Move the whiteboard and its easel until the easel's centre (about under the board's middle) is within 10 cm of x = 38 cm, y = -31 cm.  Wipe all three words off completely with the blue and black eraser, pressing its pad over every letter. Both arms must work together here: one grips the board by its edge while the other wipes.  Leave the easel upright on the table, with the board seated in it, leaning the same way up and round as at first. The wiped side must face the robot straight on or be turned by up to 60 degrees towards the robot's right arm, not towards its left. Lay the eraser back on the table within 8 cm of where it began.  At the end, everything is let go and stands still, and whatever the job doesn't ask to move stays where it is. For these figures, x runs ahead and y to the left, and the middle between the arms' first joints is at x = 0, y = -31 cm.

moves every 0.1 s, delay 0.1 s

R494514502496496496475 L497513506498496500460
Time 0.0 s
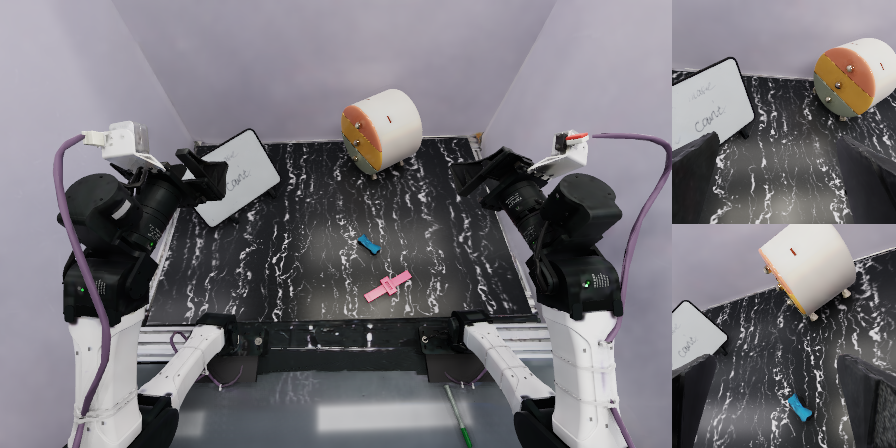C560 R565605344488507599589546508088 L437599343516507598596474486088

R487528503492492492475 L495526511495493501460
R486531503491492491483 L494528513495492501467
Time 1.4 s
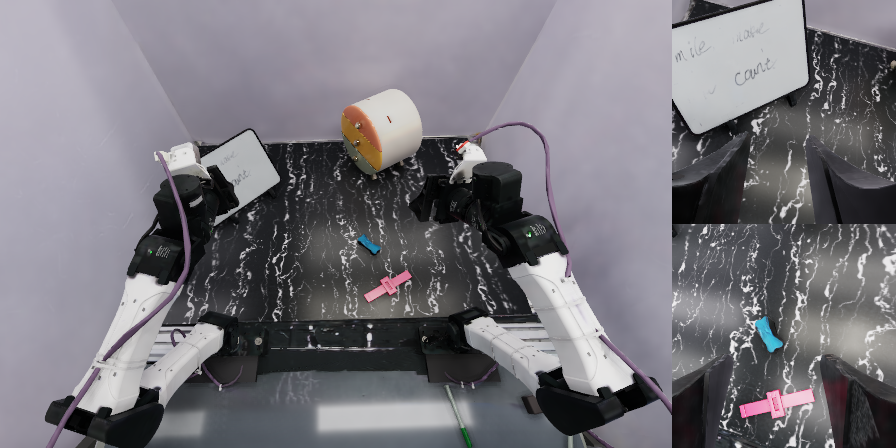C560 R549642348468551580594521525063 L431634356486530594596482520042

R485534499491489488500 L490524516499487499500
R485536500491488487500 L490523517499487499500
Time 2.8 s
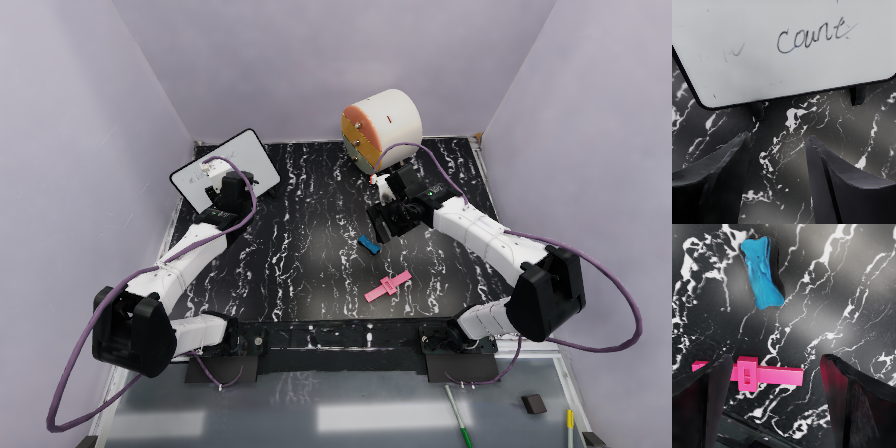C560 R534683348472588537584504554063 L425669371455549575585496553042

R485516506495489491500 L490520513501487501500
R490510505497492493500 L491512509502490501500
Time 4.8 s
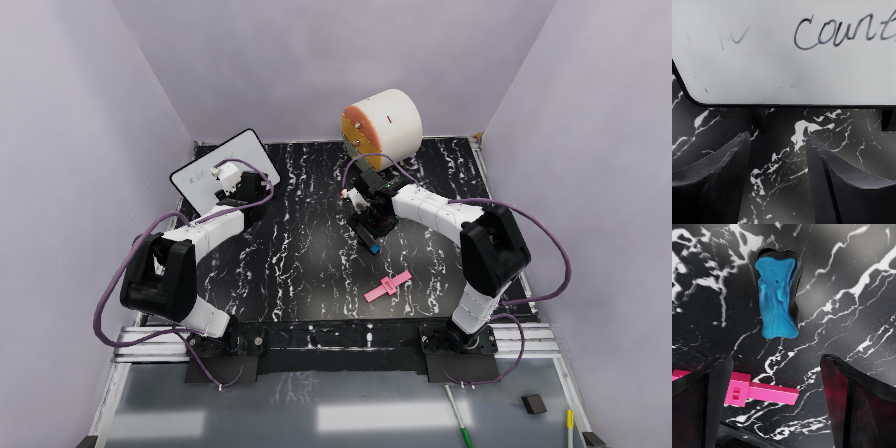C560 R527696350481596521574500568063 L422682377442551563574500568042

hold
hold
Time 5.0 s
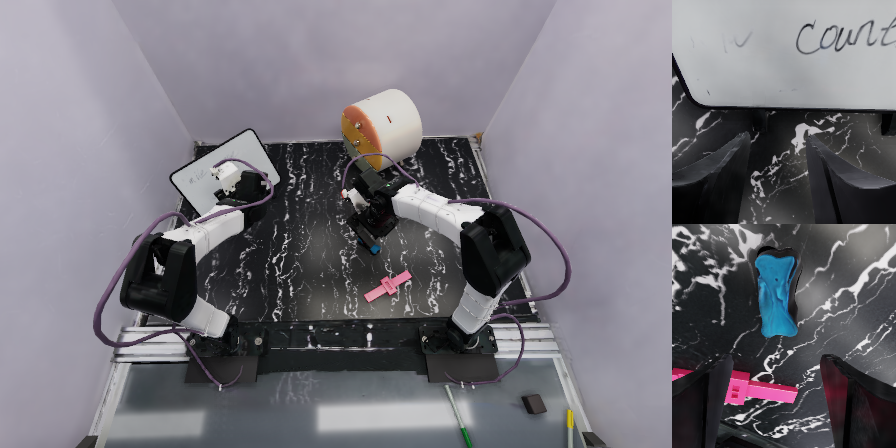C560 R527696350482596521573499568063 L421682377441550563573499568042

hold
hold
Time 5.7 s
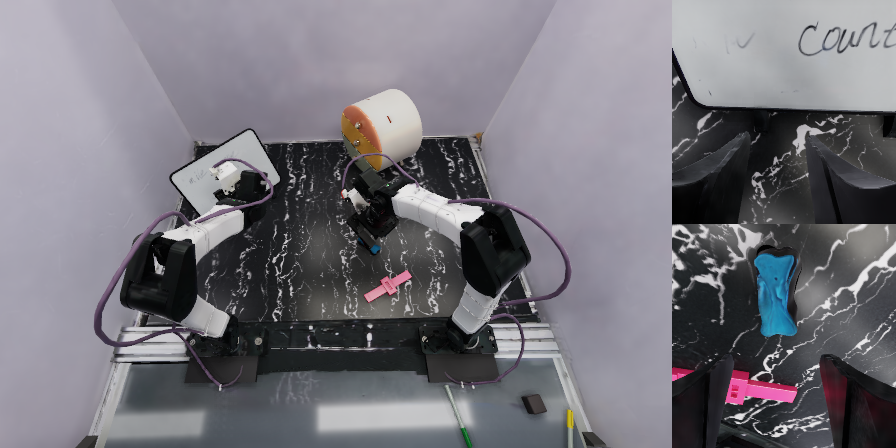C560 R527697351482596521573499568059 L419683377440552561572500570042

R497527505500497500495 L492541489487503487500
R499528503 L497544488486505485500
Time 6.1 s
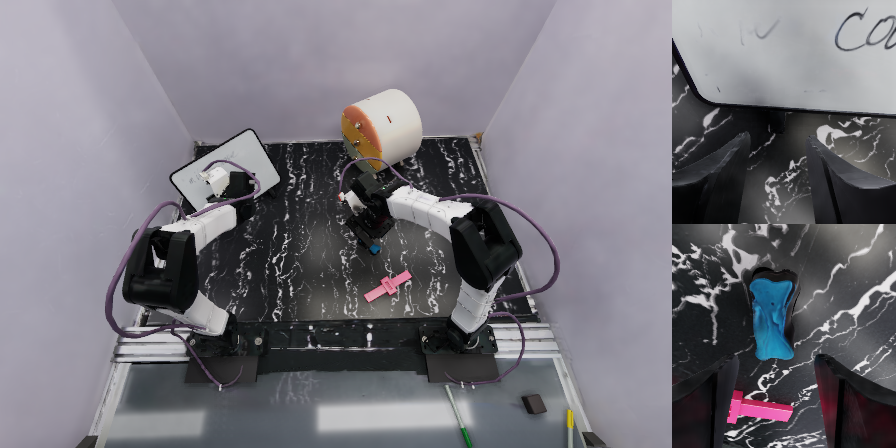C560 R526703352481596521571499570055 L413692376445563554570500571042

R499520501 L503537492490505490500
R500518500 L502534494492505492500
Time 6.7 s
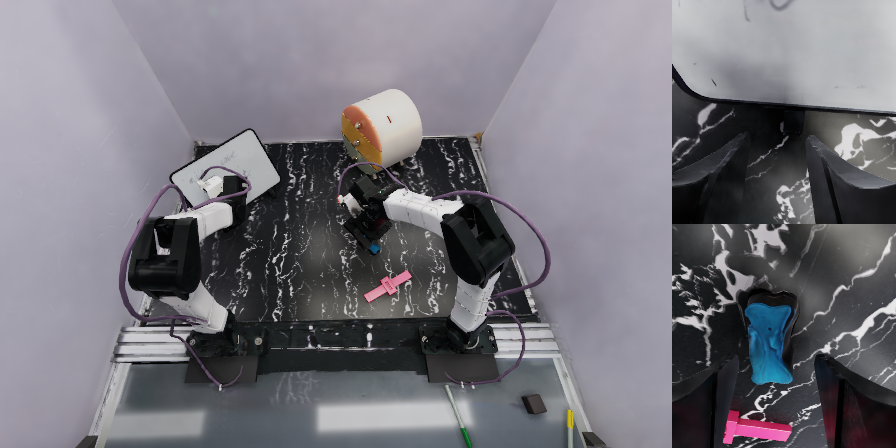C560 R525707354481596522571498570055 L411702375450572549570500571042

R501515497 L502517500498505498500
R502515496 L502516500498505498500
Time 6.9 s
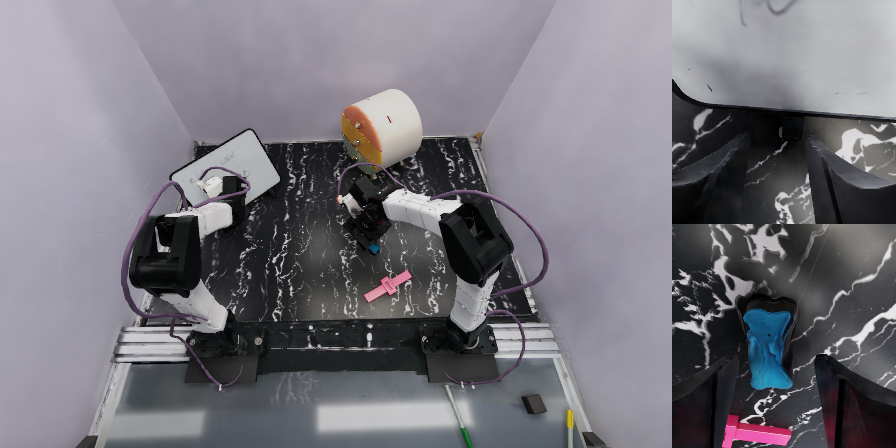C560 R524708354481596522571498570055 L411704375451572549570500571042

R502515496 L502515501499505498500
R502514495 L502514500499504498500
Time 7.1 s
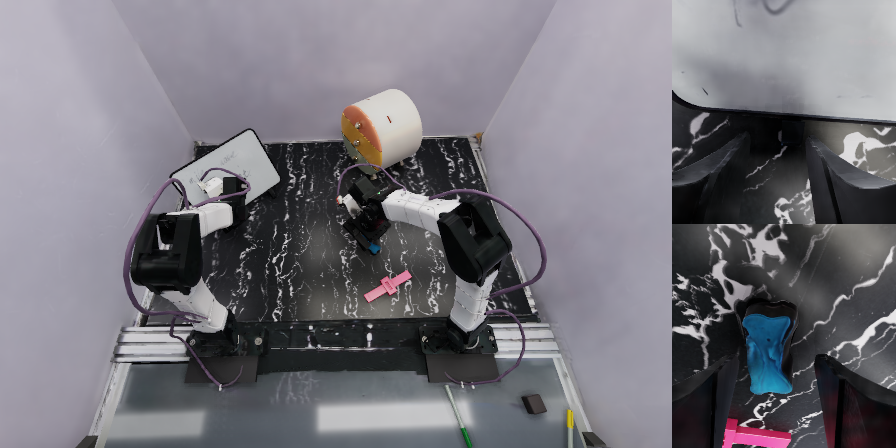C560 R524708355481596522571498570055 L410705376451572549570500571042

R502512495498500500495 L504511499499504498495
R503510495498500500495 L505509497498504498495
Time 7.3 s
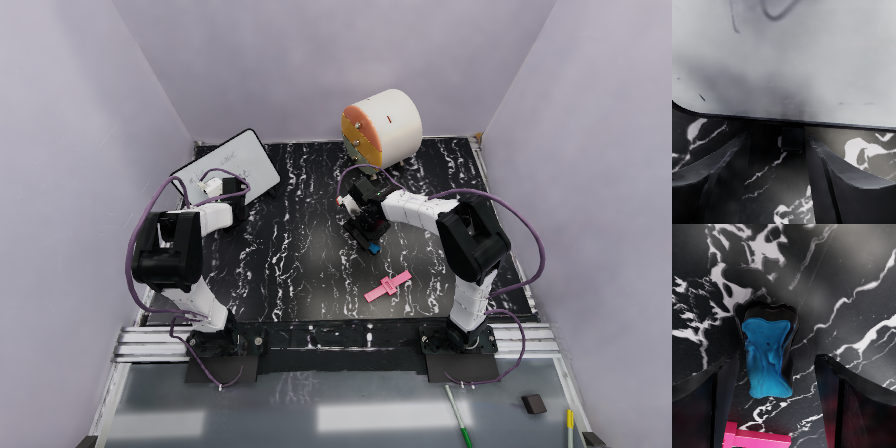C560 R524709355481596522571498570053 L410706377451572549570500571041

R503509495498500500490 L505508497498505498490
R503509494498500500490 L505508496498505498490
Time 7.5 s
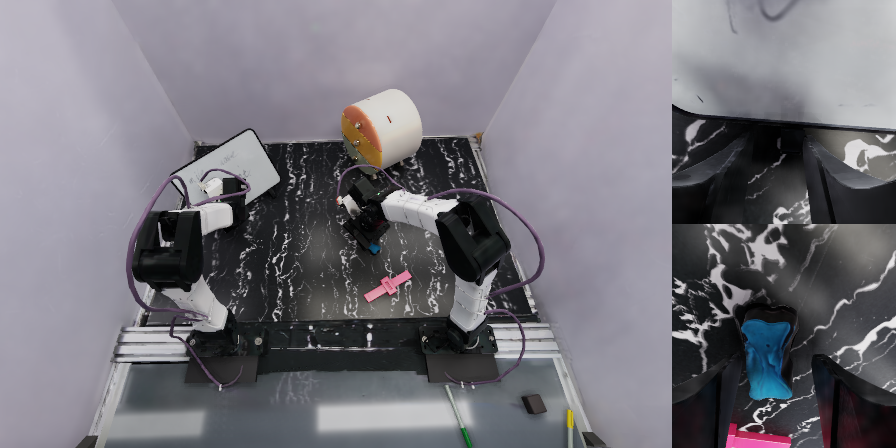C560 R524709355481596522571498570049 L410706377451572549570500571037

R503509494498500500490 L505508496498505498490
R502508495498500500490 L504507496498504498490
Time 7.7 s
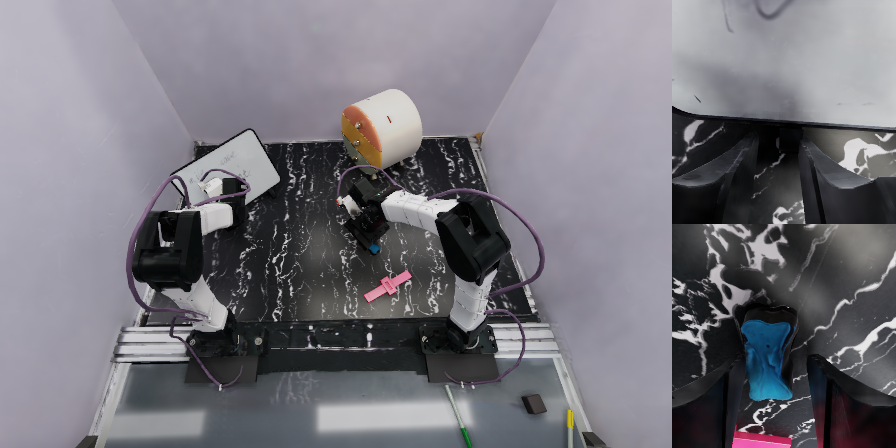C560 R525710354481596521571499570040 L410707377452572550572499570028

R501505497499500500490 L502505496498502499490
R500502500500500501490 L501503497499501500490
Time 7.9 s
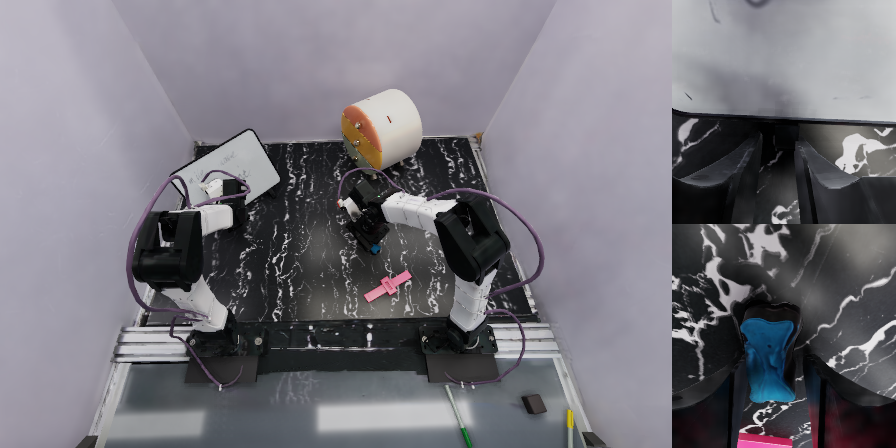C560 R525711353481596521571499570035 L411707377454573551573499569022

R500500500500500501490 L499503496498500500490
R500499500500500500490 L499502496498500500492
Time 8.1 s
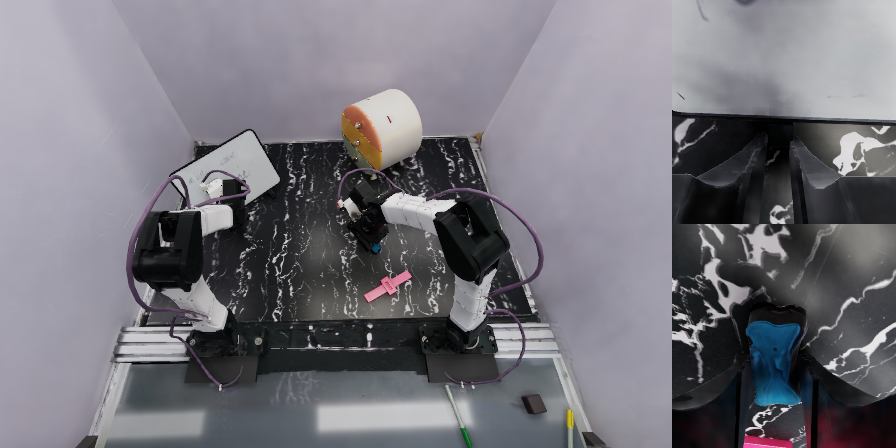C560 R525712353481596521571499570027 L411708377455573551573498568014

R500499500500500500490 L499501497499499500493
R500499500500500500490 L499501497499499500495
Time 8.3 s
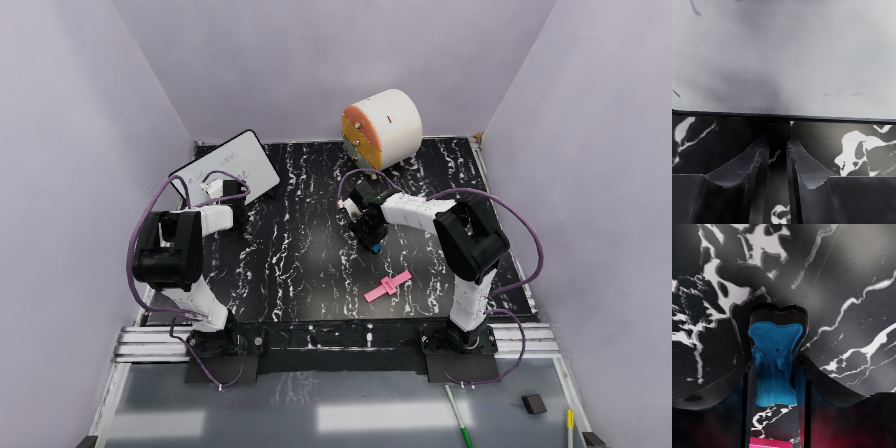C560 R525712353481596521571499570022 L411708377455573551574498568013

R500499500500500500490 L499501497499499500495
R500499500500500500490 L499501497499499500505
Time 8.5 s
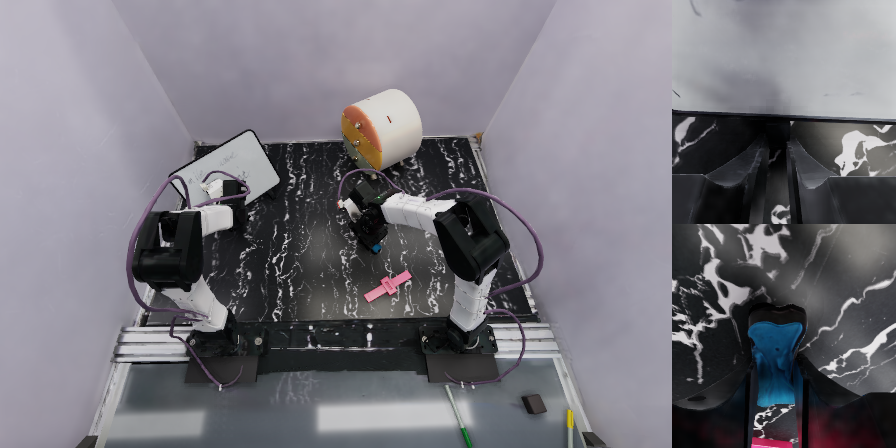C560 R525712353481596521571499570021 L411708377455573551574498568013

R500499500500500500495 L499501497
R500499500500500500495 L499501497
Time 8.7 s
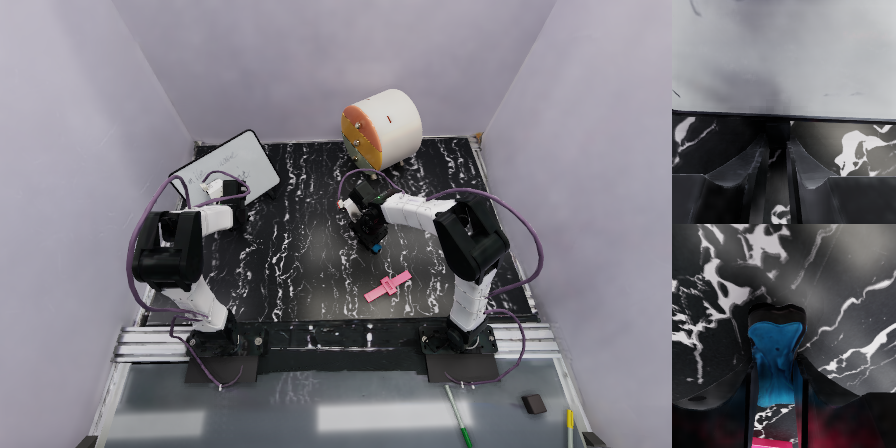C560 R525712353481596521571499570021 L411708377455573551574498568013

R500499500500500500495 L499501497
R500499500500500500505 L499501497
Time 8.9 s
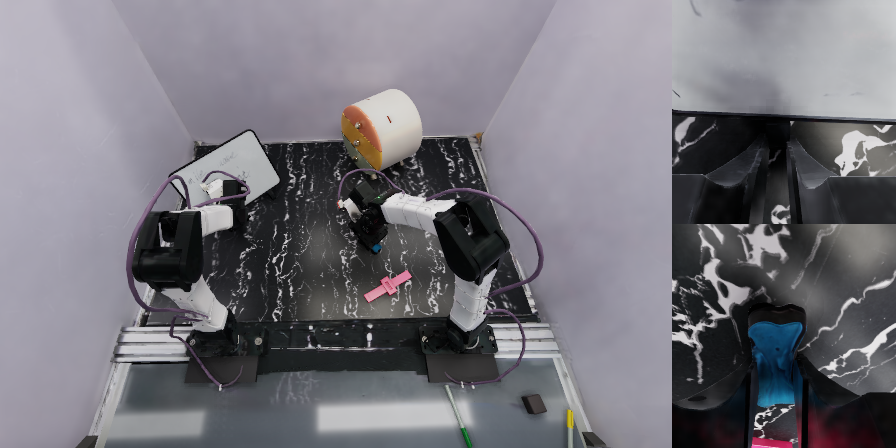C560 R525712353481596521571499570021 L411708377455573551574498568013

L499501497
L499501497
L499501497
L499501498
L499500498
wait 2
R501489499500500500490 L507500496500500500490
R501479498 L516500493500501500490
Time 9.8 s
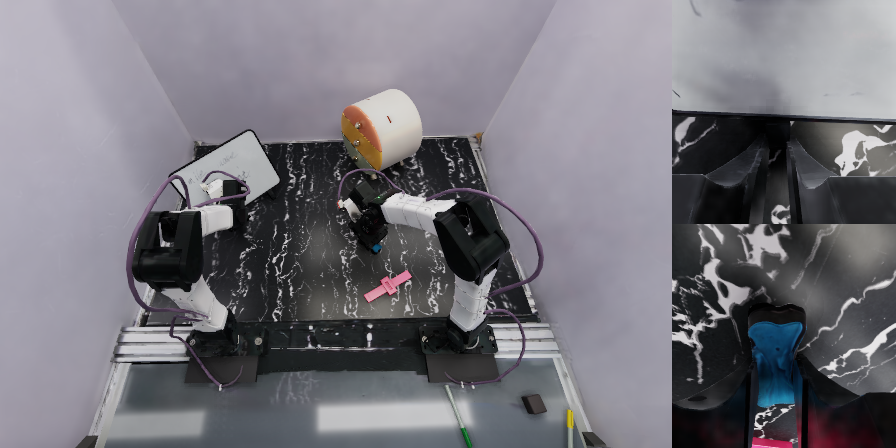C560 R525712353481596521571499570021 L411708377455573551574498568013

R503470497501500501490 L530500489500503500490
R503462498503501502490 L541500486499505500490
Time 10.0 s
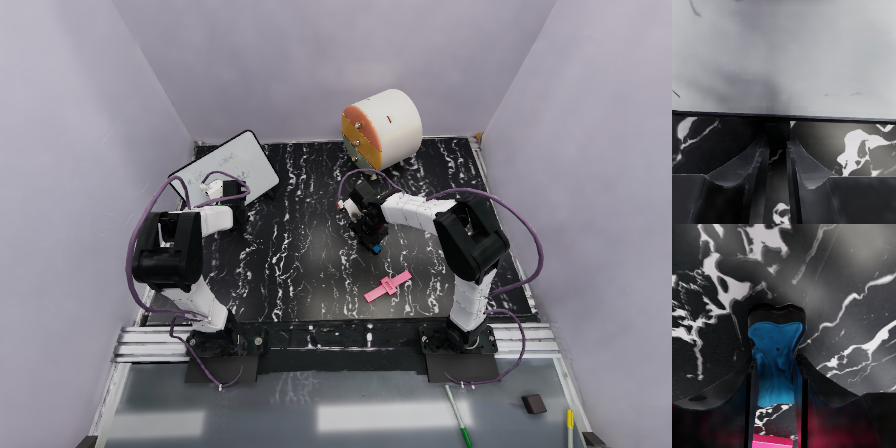C560 R526711352483597519571499570020 L412708375453573550572499569013

R500465501504501503490 L539500489499506500490
R500465502506502505490 L543500489499508500490
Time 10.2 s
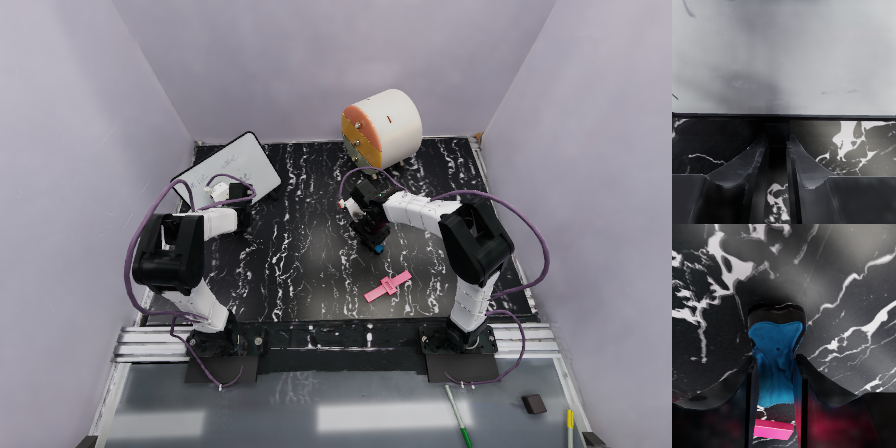C560 R527706351482596520571499570020 L418708373454573550573499568013

R501468501508503505490 L544500488499508500490
R503471500508503505490 L543500488499509500490
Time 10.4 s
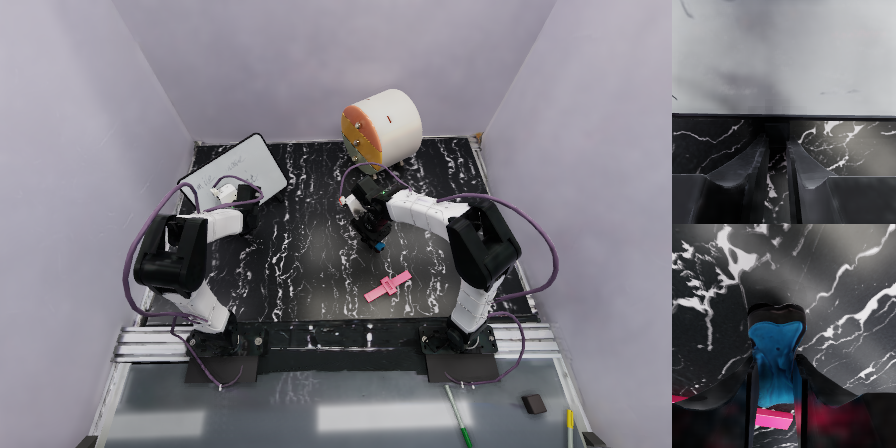C560 R526704351481596521571498570020 L421708372454573551573499568013

R505471497509504506490 L548500487499510500490
R508474496510506505490 L549500486499510500490
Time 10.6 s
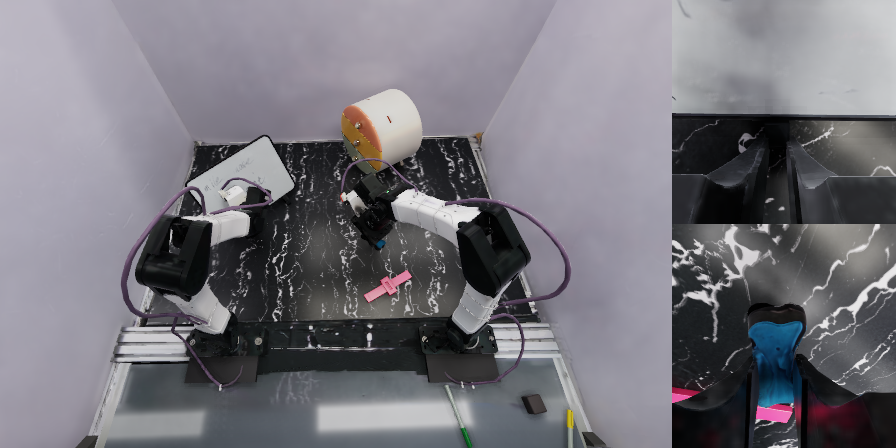C560 R526698351478594526571498570020 L428708370456573552576499565013

R508479496509506505490 L545499487499509500490
R507477498511507506490 L547499486499509499490
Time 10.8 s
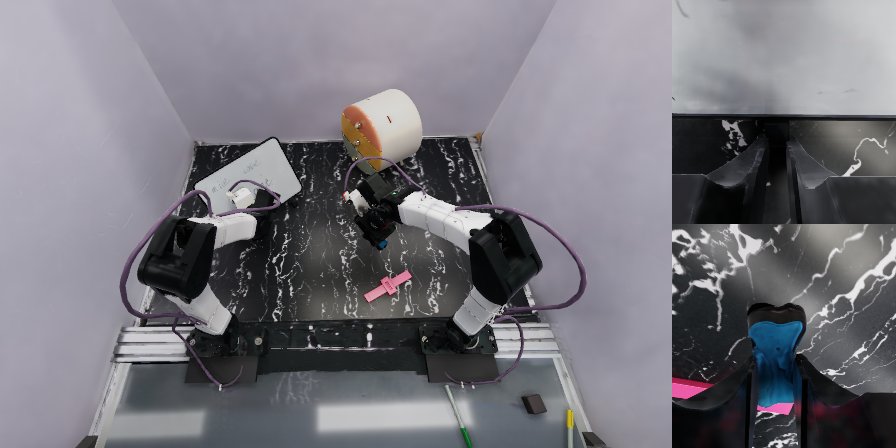C560 R528696350477593528572497569020 L433708368457573553577499564013

R507475501512508507490 L548499486499509499490
R506478502512508506490 L545499487499508499490
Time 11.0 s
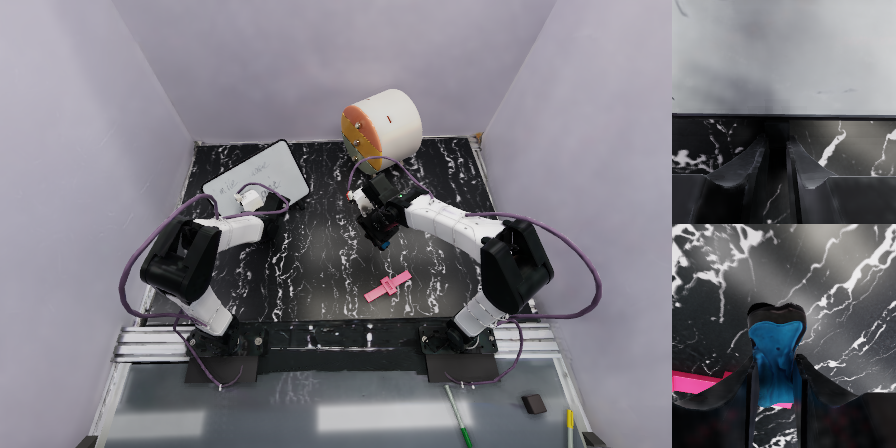C560 R529693348475592531573497568020 L438708366458573555578499562013

R506476503513508506490 L550499487498509499490
R506476503513508506490 L551499488498509499490
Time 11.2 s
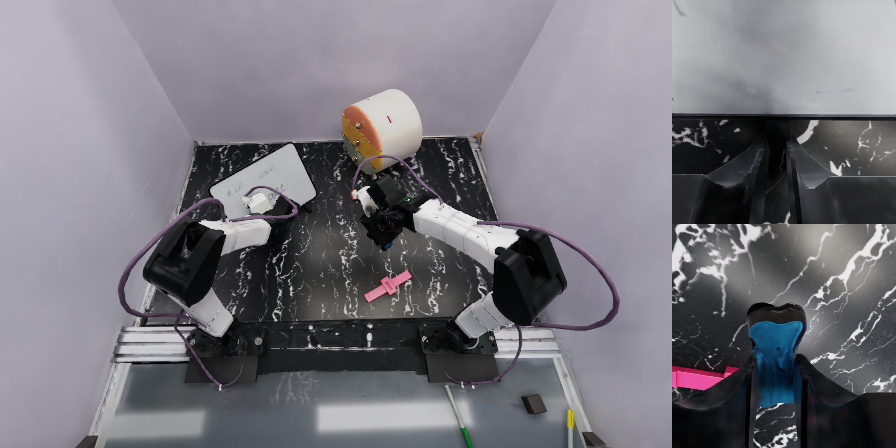C560 R530689348473589537575496566020 L446708363460573556580499559013

R506478503512507506490 L548499491499509500490
R506476502513507506490 L549499490499509500490
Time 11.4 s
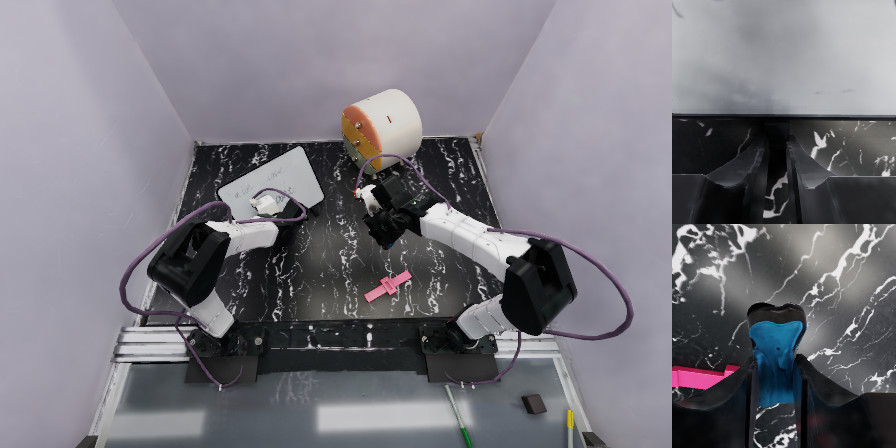C560 R531686347472586541577494564020 L452708361462574556582499557013

R506475502513508507490 L550499489500509500490
R506478502512508506490 L546499491500508500490
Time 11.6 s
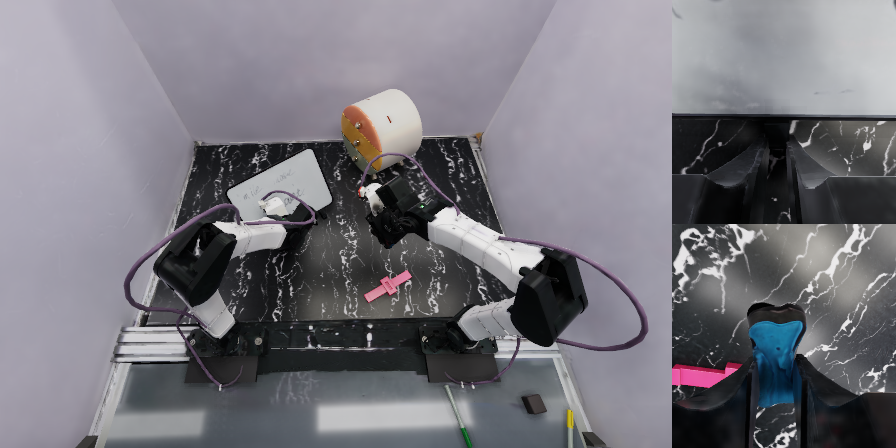C560 R532684347470584545577494563020 L456708359463574557583499555013

R505476502513508506490 L549499489500508500490
R504477503513507506490 L547499489499508500490
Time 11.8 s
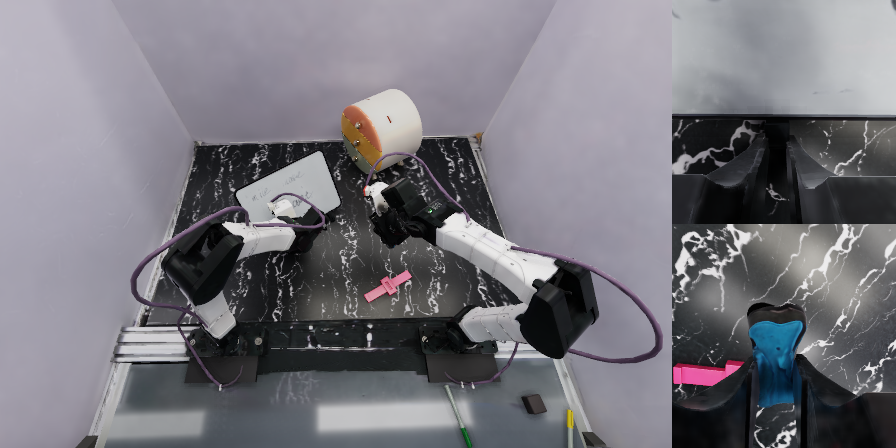C560 R533680346469581550579493560020 L464708357465574558585499553013

R504479502512507506490 L546499490499508500490
R503484504510506505490 L535499492499507500490
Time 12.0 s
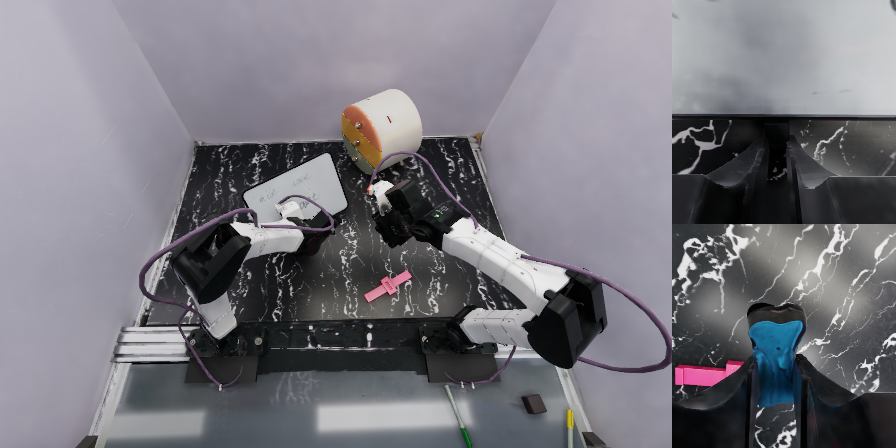C560 R534678345469579553580492559020 L468708356466574559586499551013

R502486505509506505490 L530499493500506500490
R501488505508505504490 L527499494500506500490
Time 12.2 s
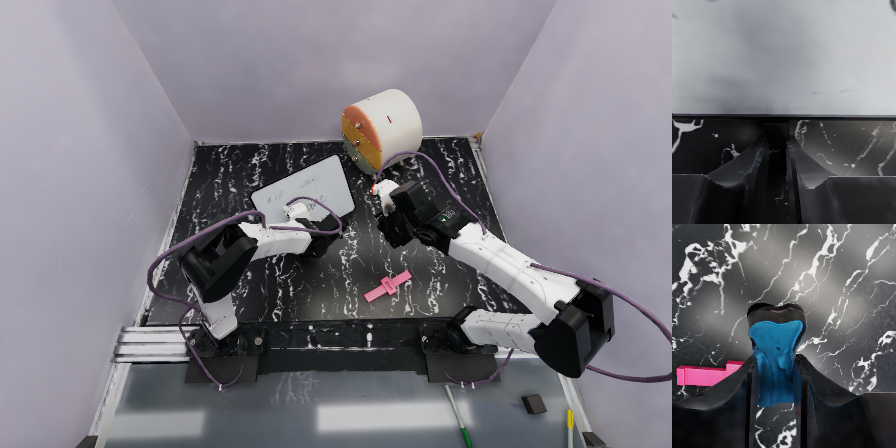C560 R535675345468576557582491557020 L472708355467574559587499550013

R501488504508505504490 L529499494500507500490
R501487504508505504490 L530499495500507500490
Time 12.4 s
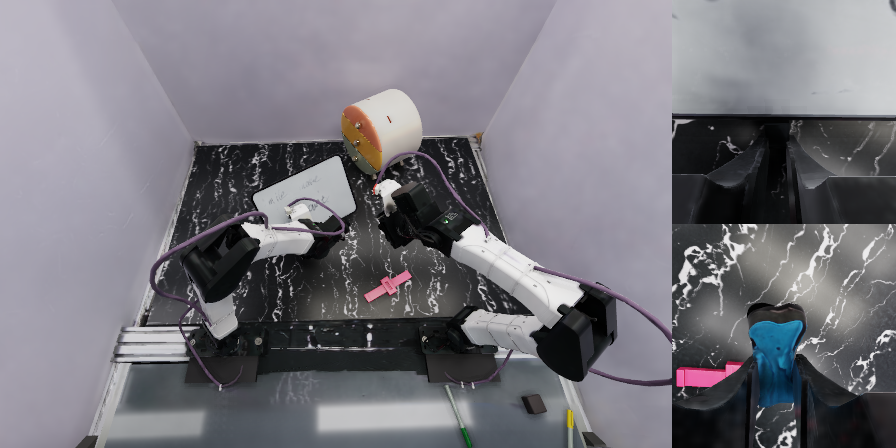C560 R535674345468575559582491556020 L474708354467574559587499550013

R500488504508505504490 L528499495500507500490
R500489505507505504490 L526499496499507500490
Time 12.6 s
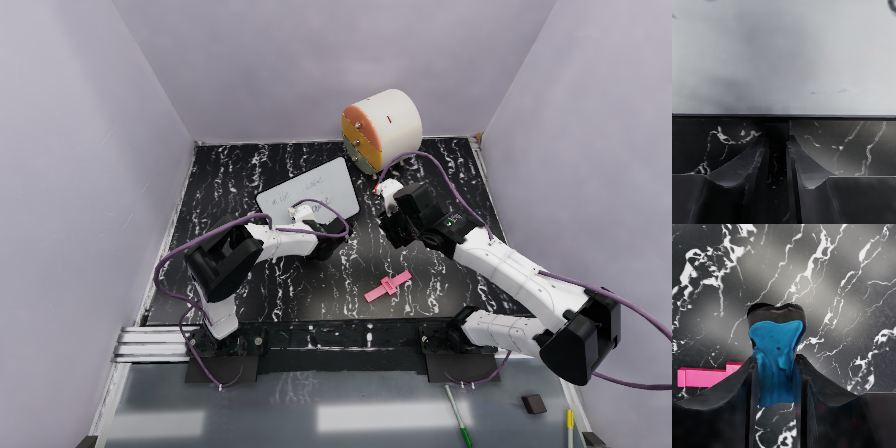C560 R535673344468573560583490556020 L477708353468574559587499549013

R500490505506505504490 L524499496499506500490
R500490506506504504490 L524499496499507500490
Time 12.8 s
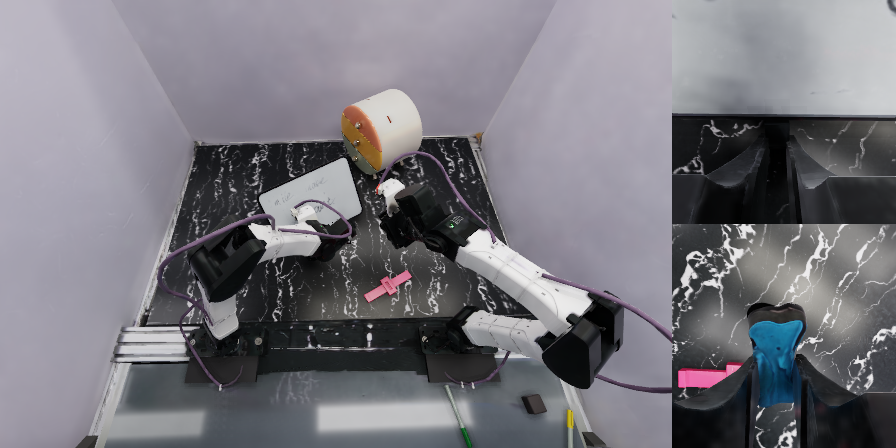C560 R535672344468572561583490555020 L478708353468574560587499549013

R500490505507504504490 L525499496499507500490
R500492505506504503490 L523499496500507500490
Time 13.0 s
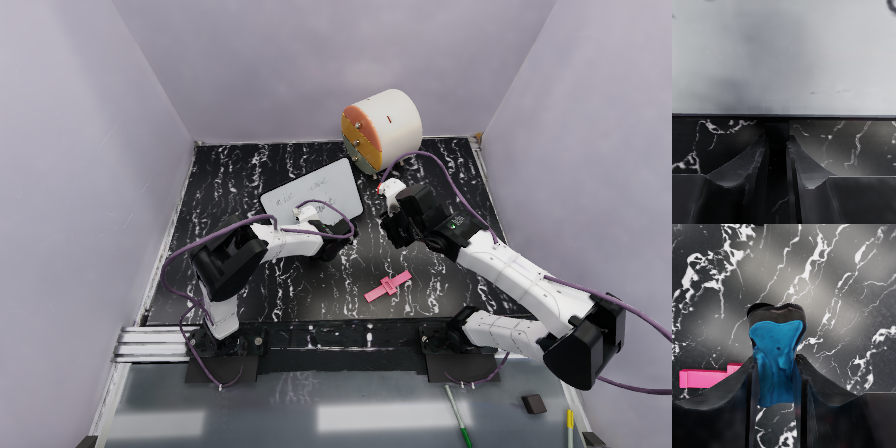C560 R536672344467571562583490555020 L479708353468574560587499549013

R500493506506504503490 L521499497499507500490
R499494506505504503490 L518499497499506500490
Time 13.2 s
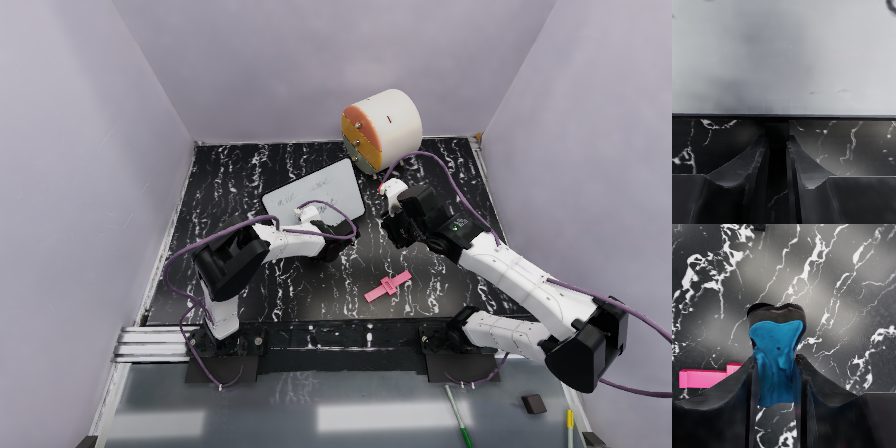C560 R536671344467571563583490554020 L480708352468574560588499548013

R498494506505504503490 L517499498499506500490
R498494506505504503490 L516500498499506500490
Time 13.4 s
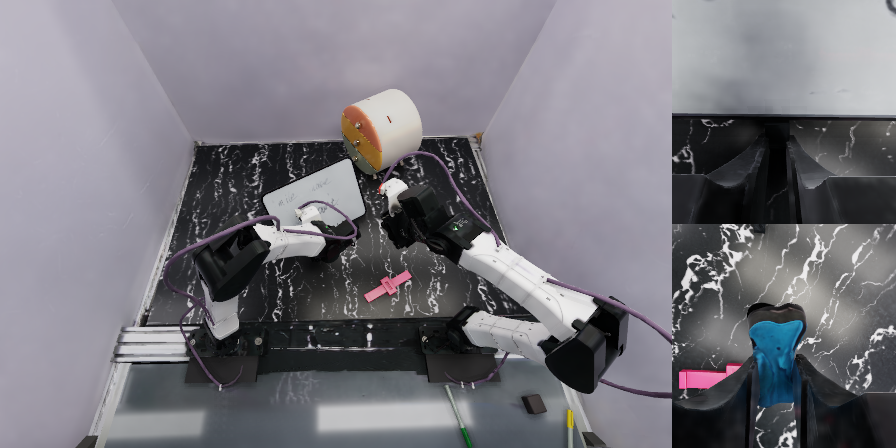C560 R536671344468570563584490554020 L480708352468574560588499548013

R498495506504503502490 L516500498500506500490
R499496505503502502490 L515500499500506500490
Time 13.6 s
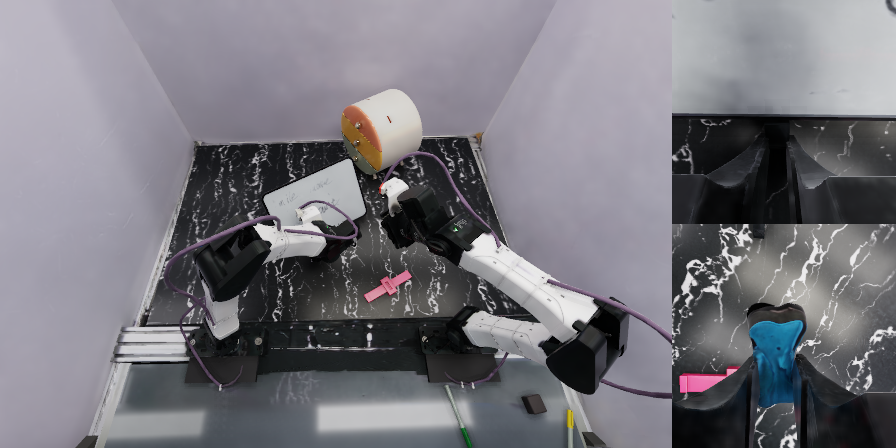C560 R536671345468569565584490553020 L481708352468574560588499547013

R500498503 L511500499500505500490
L506500501500503500490
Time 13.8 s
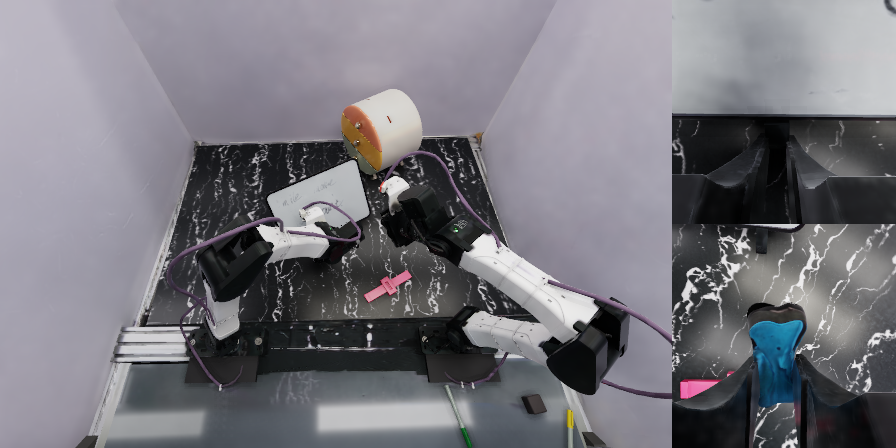C560 R535670345468567566585490551020 L483708352470573561589499545013

L502500501
hold
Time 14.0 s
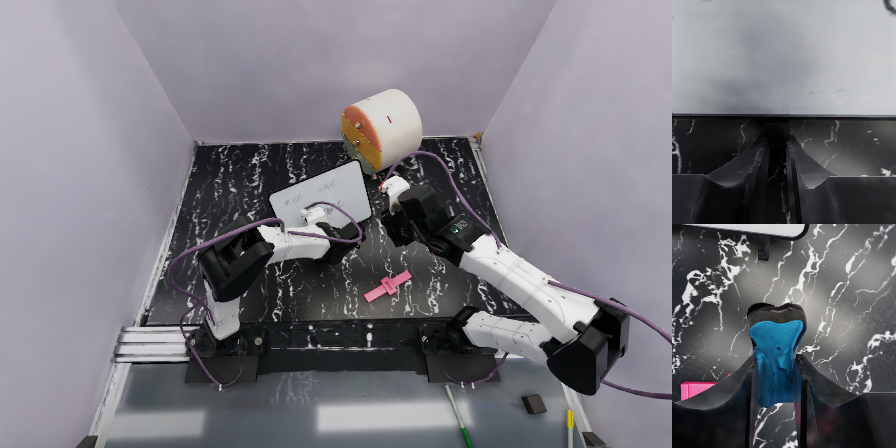C560 R535670346468567567585490551020 L484708352471573561590499544013

hold
hold
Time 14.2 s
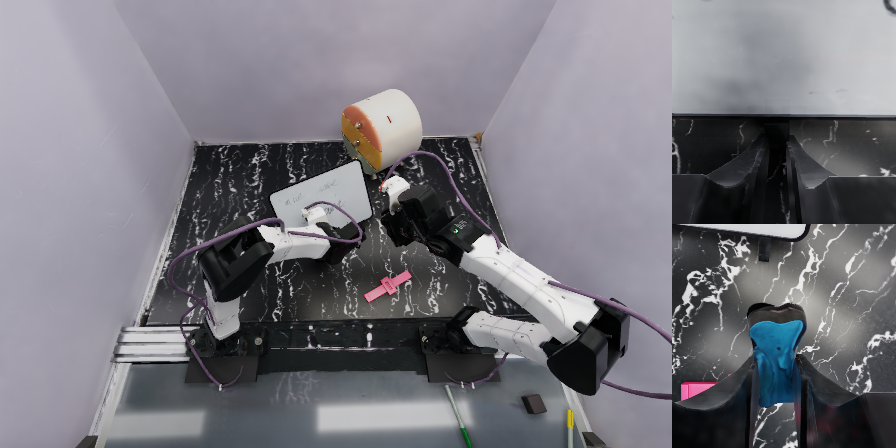C560 R535670346468567567585490551020 L484708352471573561590499543013

hold
hold
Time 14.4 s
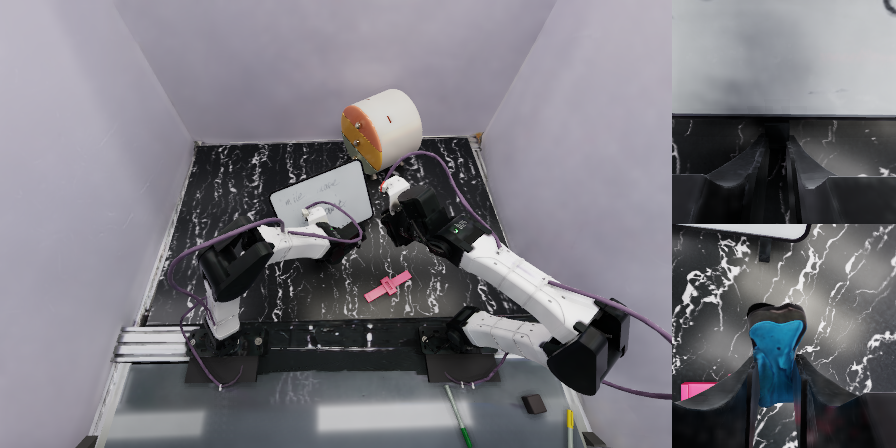C560 R535670346468567567585490551020 L484708352471573561590499543013

hold
L499499500500499499537
L499498499499499499537
